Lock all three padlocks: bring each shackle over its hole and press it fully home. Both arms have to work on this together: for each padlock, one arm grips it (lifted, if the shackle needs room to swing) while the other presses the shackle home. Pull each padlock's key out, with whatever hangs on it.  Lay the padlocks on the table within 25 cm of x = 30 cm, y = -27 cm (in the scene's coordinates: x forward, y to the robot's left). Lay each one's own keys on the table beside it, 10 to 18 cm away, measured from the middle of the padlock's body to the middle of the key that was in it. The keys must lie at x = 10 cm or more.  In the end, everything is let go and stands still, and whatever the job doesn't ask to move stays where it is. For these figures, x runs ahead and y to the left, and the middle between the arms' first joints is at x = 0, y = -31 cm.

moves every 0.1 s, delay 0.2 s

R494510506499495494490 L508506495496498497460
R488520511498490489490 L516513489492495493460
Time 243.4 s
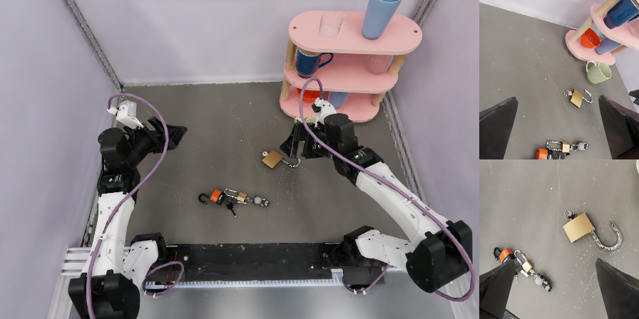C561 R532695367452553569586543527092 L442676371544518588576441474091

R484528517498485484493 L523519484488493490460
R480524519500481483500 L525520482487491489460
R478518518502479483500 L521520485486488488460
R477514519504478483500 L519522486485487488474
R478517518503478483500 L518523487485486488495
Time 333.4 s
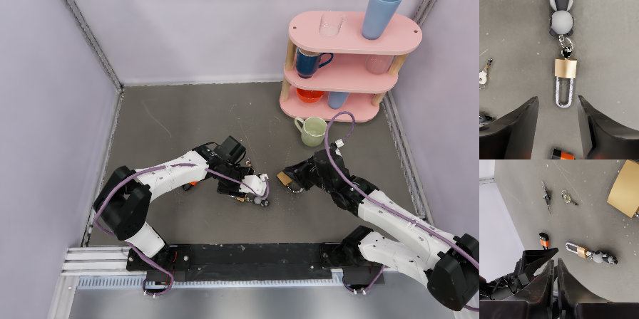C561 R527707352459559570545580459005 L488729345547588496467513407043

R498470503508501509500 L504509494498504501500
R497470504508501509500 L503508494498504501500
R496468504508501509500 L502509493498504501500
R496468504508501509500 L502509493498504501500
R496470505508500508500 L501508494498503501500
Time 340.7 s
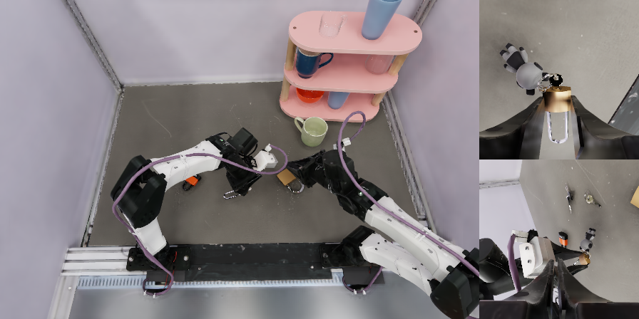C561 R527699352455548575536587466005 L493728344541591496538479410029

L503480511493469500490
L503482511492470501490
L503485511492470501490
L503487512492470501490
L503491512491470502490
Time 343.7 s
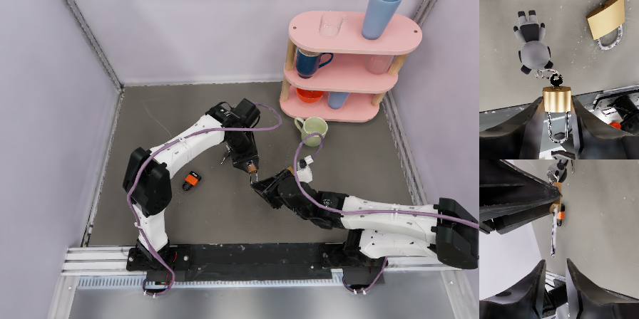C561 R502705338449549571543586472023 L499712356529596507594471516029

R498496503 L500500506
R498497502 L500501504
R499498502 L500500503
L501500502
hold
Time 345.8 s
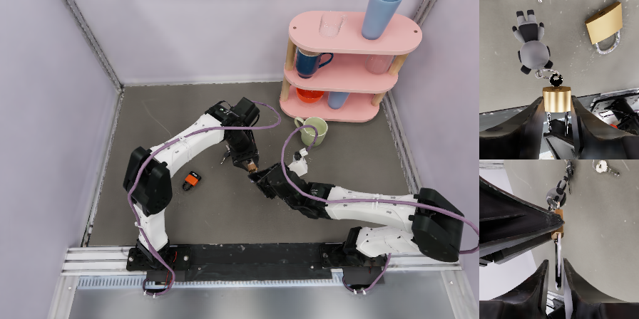C561 R500708347458552574546583468016 L499712358529595508594470518029

R498502497
R498501497499498501484
R499501498499499501484
R499501498500500501491
R498499499
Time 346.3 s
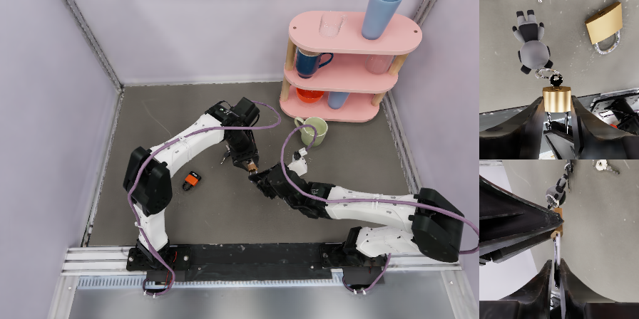C561 R500708347457552573547583468007 L499712358529595508594470518029

R499499499
hold
R499500503
R499502507
R498502506
R498503507
R500503508 L502500497
R500503507500501502497 L502500497
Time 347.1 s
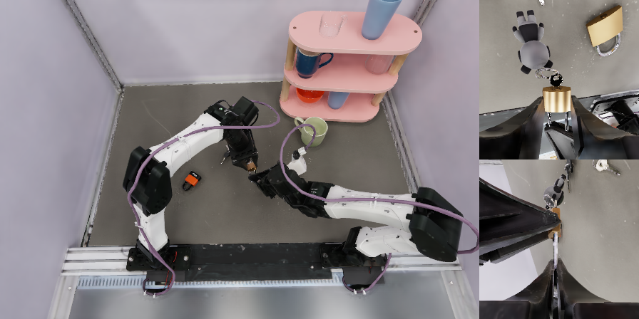C561 R500709347456552573547583469004 L498712359528596509594471519029

R501503506499502504497 L503500496
R501502505499503506497 L503499496
R501502505499505508497 L503499495
R501501504499506510497 L503499495
R501501505499506511497 L503498495
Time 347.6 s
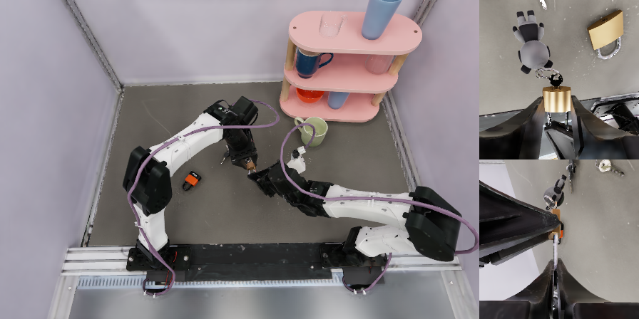C561 R499709349455551573544584469004 L498712359527596510594472520029

R501500505498507512497 L503498495
R502500505498507512497 L503498495
R502501506498505507497 L503498495
R502502507499503502497 L503498495
R502503508499501497497 L503498495
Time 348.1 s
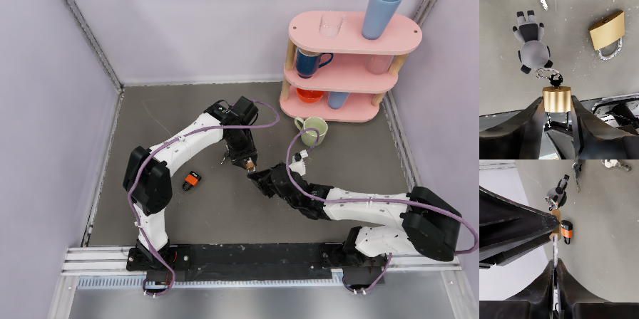C561 R499709349452547574534588467004 L498712359527596510594472519029

R502504509500500493497 L503498496
R502504508500500493497 L503499496
R501503506500499494497 L501499496
R501503505500500495497 L501499496
R501503505499500496497 L501499495
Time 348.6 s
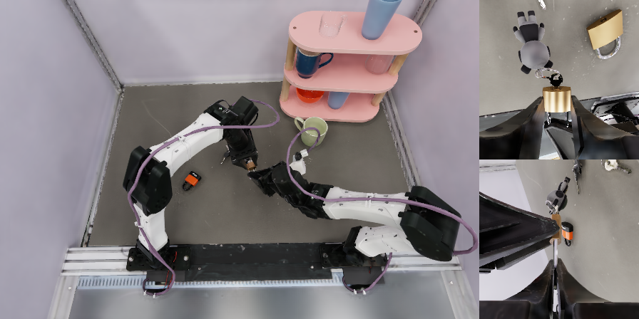C561 R499709350452547574534588467004 L498712359527596510594471519029

R500503504499500496497 L501499495
R500503504499500496497 L501499495
R501503505499501496497 L501499495
R500503505499501496497 L501499495
R500503504499501496497 L501499495
R501503504499501496497 L501499495
R501503504499501496497 L501499495
R501503504499501496497 L501499495
R501503504499501496497 L501499495
R501503504500501497497 L501499495
R501503504500501497497 L501499495
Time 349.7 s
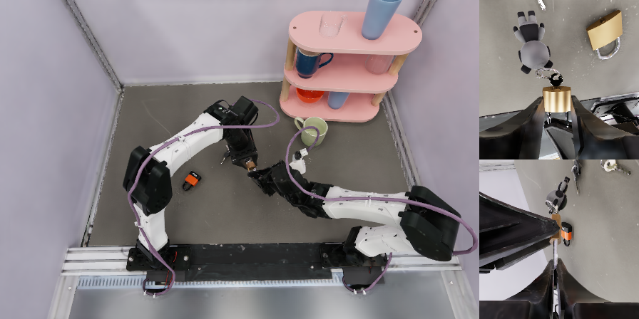C561 R499709350453547574535587467004 L498712360528596510594471519029

R501503504500501497497 L501499495
R501501499500501497525 L501499495
R501499495500501497525 L501499495
R507492483500501497521 L501499496
R514486472500501497500 L492502506502497504490
R516483470 L491502509503496504490
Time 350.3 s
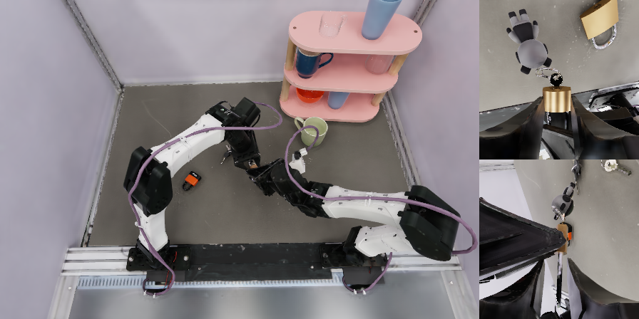C561 R499709350453548574536587467027 L501712356532595506593468517029

R517487475500503497500 L490503511504496504490
R517498483499505495500 L490503512504497504490
R521498492496502496500 L492503511505503500490
R527496499493499497500 L494502508506508496490
R528496510490496499500 L496501507506513492490
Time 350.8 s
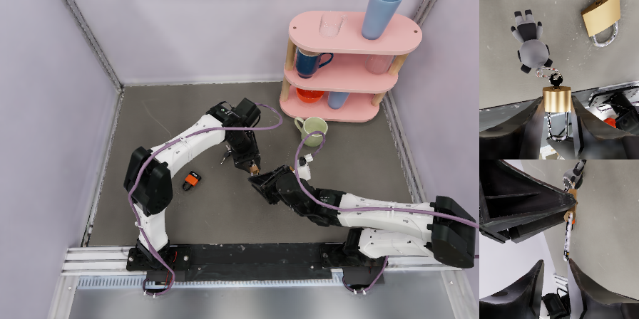C561 R501703341450546573536588469027 L501712356531595505593469518029

R523499515488493500500 L498499505506517488490
R514509515487488499500 L502494504507520485490
R507515512486484499500 L504491503507521483490
R502517512487483500500 L505491502507522482490
R499515512487482501500 L506491502507523482490
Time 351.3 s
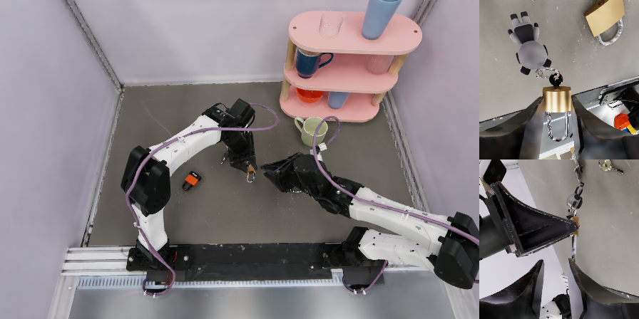C561 R511700349449552569532586459027 L499714357537593504593463505029

R498512512488482503500 L505492501507523482490
R497508512490483505500 L505492501507522483490
R496504505493486504500 L505493500506518485490
R493503502495487504500 L505493500505516486490
R492501502496488504500 L505493500504514487490
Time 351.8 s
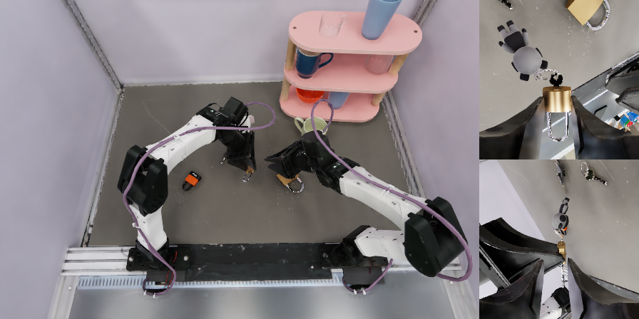C561 R514707359441562553536578448027 L499714357550586498585450484029

R492503504496490504500 L504494500504513488490
R495504505497492503500 L503495500503512489490
R495502502498493503500 L503497500503510491490
R493497499500493503500 L503497500502507492490
R490494498501492502500 L503498500501505494490
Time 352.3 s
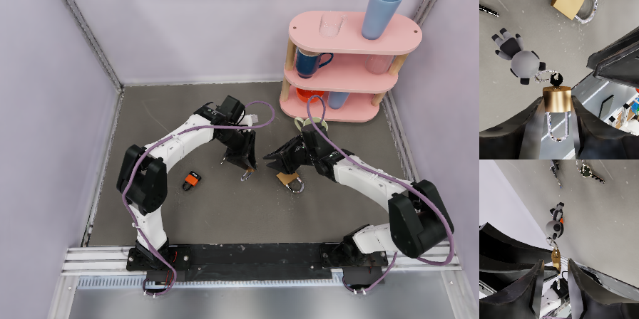C561 R512711362435563542538575446027 L500712357557582494578444472029

R488494497502492502500 L503499500501504494490
R488495497502491501500 L502499500500504495490
R491497496501493501500 L502499501500503496490
R493497495501494500500 L501498501500502497490
R495496494501496501500
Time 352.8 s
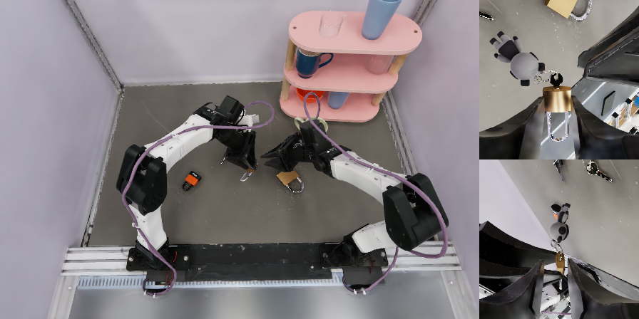C561 R510710363431561539539576448027 L500712357560579493574441468029

R495496494500496500500
R495497494500496501500
R495497494500496500500
R496498494500497500500
R497499495
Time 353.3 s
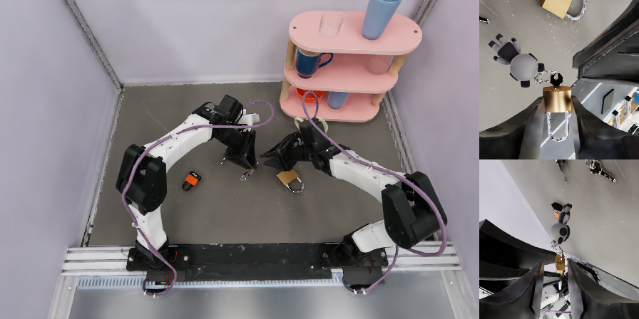C561 R509710363430561538540577450027 L500711357562578492572439467029

R500501496
R501501497
R501501498
R501501498
hold
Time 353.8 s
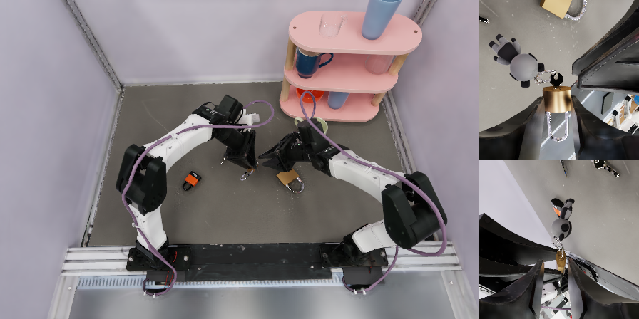C561 R508709362429560537541577451027 L500711357562578492572439467029

hold
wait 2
R499504497
R497507495
R497509495500501499500
R496509499500501499500
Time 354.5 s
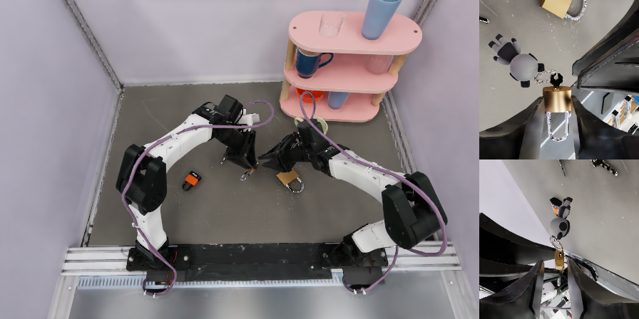C561 R508710361429561536541577451027 L500711357562578492572439467029

R496508504
R496507506
R495508508500502499500
R493510508499501499500
R493509507
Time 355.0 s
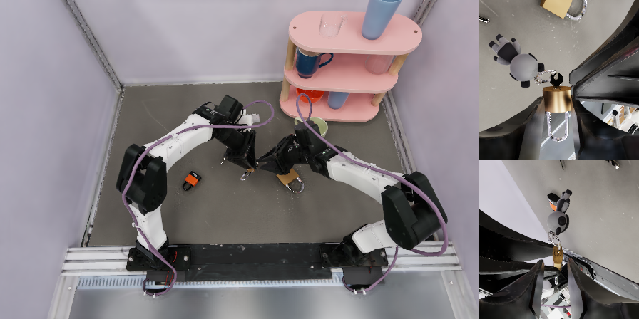C561 R506710359429561534543577452027 L500712357562578492572439467029

R493504508500500500500
R495500508
R495499509
R496500507
R496500507
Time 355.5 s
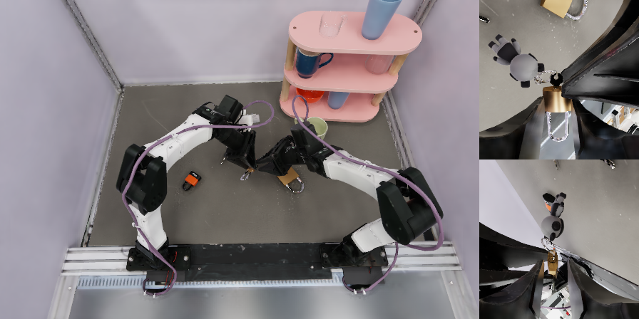C561 R505713359429563532545575451027 L500712357562578491572439467029

R497500507
R497500507
R497500506
R498500505
R499499503
R500499503
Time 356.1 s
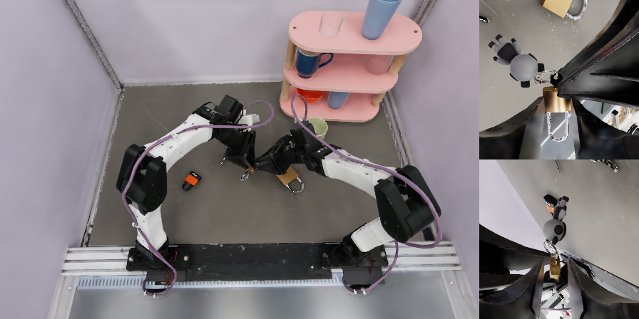C561 R504713360429563532544575451027 L500712357562578491572439467029

hold
hold
hold
hold
R501501500500501500472
R501501500500500500472
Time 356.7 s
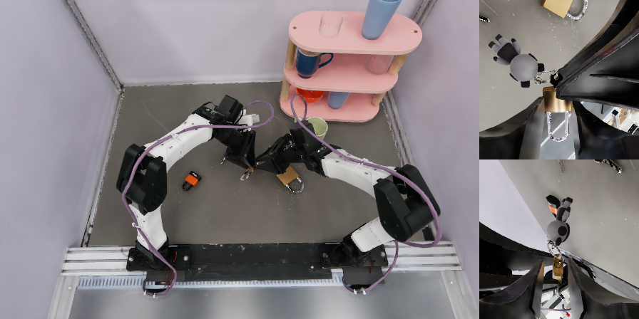C561 R504712361429562533544576452027 L500712357562578491572439467029

R501501500500500500483
hold
hold
hold
R503501503502500502499
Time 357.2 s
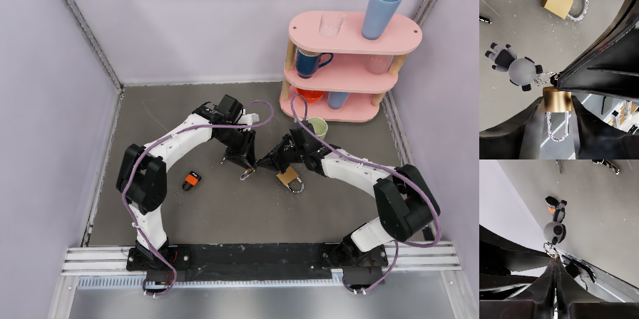C561 R504713361429563533544575451002 L500712358562578492572439467029

R505501507503501505499
R509503513503501504499
R512505518503500504499
R517506523502500502499
R518506526
R518499506502493497499 L489505493506500503490
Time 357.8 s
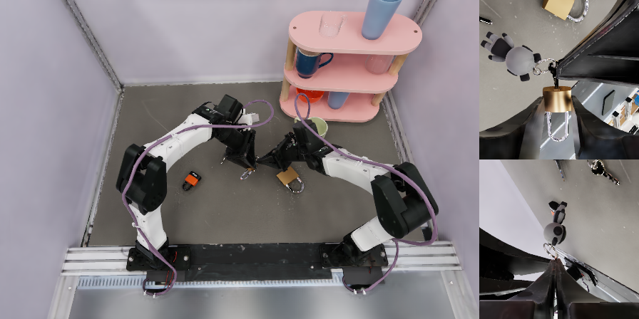C561 R506714365429560536541577451002 L500712358562578493572439467029

R516490488504488492499 L478510488512500506490
R509494466504484488499 L466516483518500509490
R503501454503482485499 L462512483524501510490
R496511451502482484499 L464510489529503510490
R493523451501483481499 L466512492530503510490
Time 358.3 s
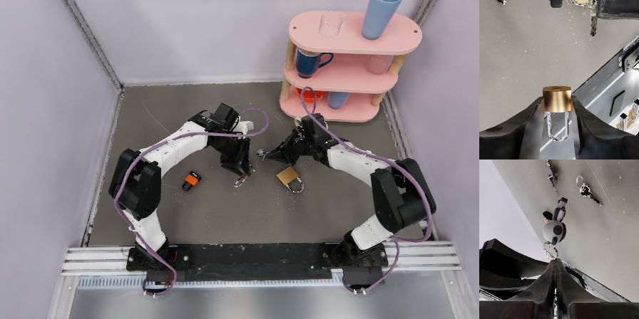C561 R513715369431563536546577455002 L495716354557582494576444467029

R495531454501485480499 L466519494530503511490
R498534456501487479499 L466523495529502512490
R502537458502487478499 L468525497530502512490
R504540459501488478499 L470525499530502512490
R506542461502488478499 L475529504530502512490
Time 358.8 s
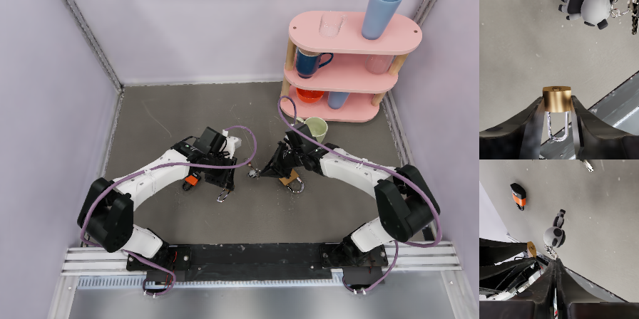C561 R507719353436573525568569473002 L480723344545587517581467452029

R508544464501489478499 L481529508530501511490
R512539471500492481499 L489521513525500509490
R514536476497494483499 L494517515517500507490
R515533479495495486499 L499510518510499506490
R514532479493496487499 L499513516506499506490
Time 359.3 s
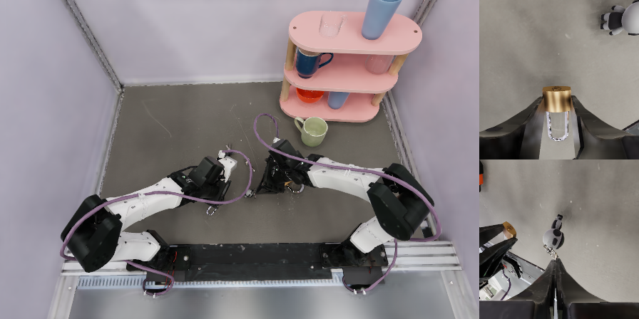C561 R504729343446582521582557488002 L472735339534587536582491444029

R516532479492496487499 L497515510503500506490
R519535476491496485499 L499509510503501505490
R523537474490496484499 L501504511504501503490
R525538473490497482499 L501504511504501503490
R525535474490497483499 L501503511504501503490
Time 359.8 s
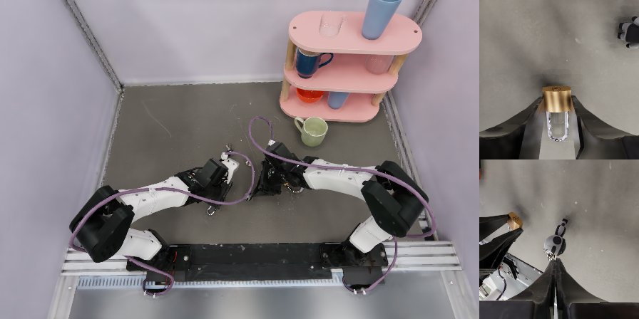C561 R501731341446582520582557491002 L471741341528589535583496444029

R525535474491497483499 L502501512505501502490
R526537475490498483499 L503501512505500502490
R528536478491499483499 L503499512506500502490
R528531482492500484499 L503497512506500501490
R522519485495499488499 L502497511506500501490
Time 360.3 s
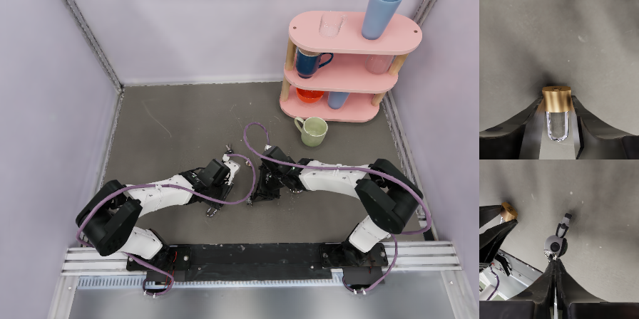C561 R501735338449585514585553492002 L471743340526591532583496444029

R517513487496499491499 L501497510506500501490
R516512487496499492499 L501497511506500501490
R516512487496499492499 L501497511506500501490
R514511488496498493499 L502497509505501501490
R511509490497499495499 L502497507504501500490
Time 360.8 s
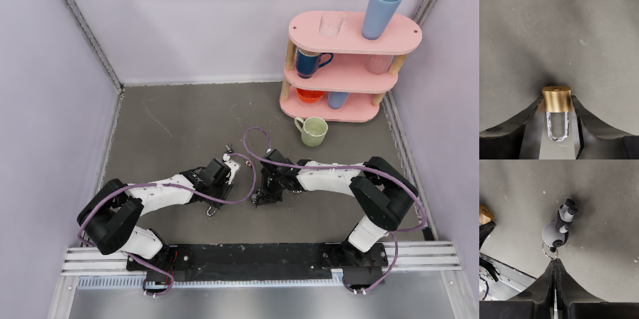C561 R504739336455588512588546490002 L471744341525591533583498445029

R507505493498499497499 L502497504
R503503497 L501499502
hold
R498499501
R498499501
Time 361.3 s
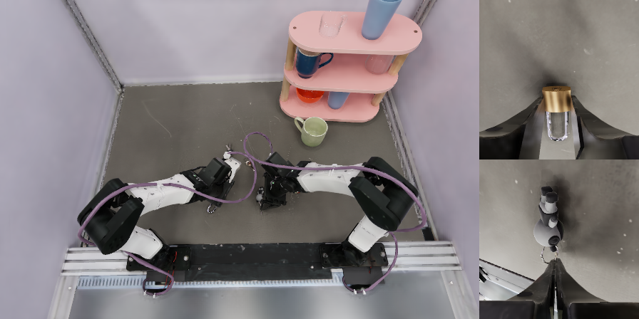C561 R508742333460591509591541490002 L471743344525589537583500444029

R498499501
R498499501
R498499501
R498499501
R498499501
R498499501
R498499501
R499499501500500501523 L500500499499500500518
R499499501500500501523 L499500499500500500518
R499499501500500501520 L499500499500500500517
R499499501
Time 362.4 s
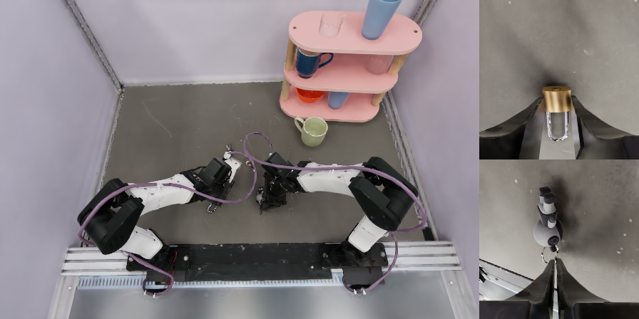C561 R508742333460591509591541490013 L471743344525589537583500444037

hold
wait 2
R499484501504500504500 L500485499505500495500
R499469501508500508500 L500469500510500491500
R506451504508500508500 L497457500509500491500
R514439507506500506500 L493457498505500496500
